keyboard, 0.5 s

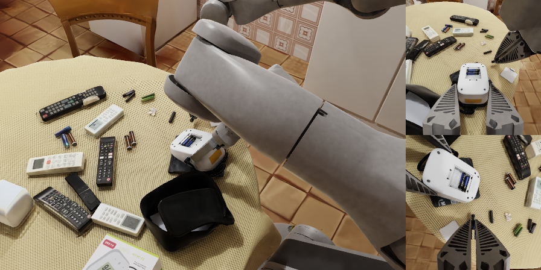R -24 829 826, -18 98 -6, -93 -15 33, 9. L 9 802 675, -41 86 29, 58 0 81, 93. Camera 865, 0 75 66, 100 0 0

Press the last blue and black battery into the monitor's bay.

R> a2 r38 s62 k3 e8 l7 x4 L> x40
